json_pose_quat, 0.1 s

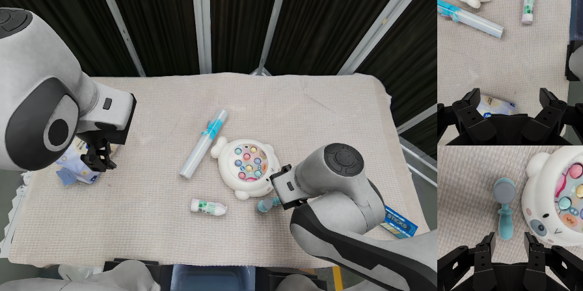R 300 -207 100, 1 2 -100, 90 43 2, 42. L 324 251 318, -2 -1 -100, -100 2 2, 85. Camera 136 7 827, 39 2 -92, 8 -100 2
{"right": {"position": [0.300, -0.207, 0.100], "rotation": [0.000, 0.535, 0.845, 0.013], "gripper": 0.042}, "left": {"position": [0.324, 0.251, 0.318], "rotation": [0.010, 0.701, -0.713, -0.005], "gripper": 0.085}}

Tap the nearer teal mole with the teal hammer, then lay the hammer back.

{"right": {"position": [0.293, -0.210, 0.058], "rotation": [-0.001, 0.532, 0.847, 0.001]}}
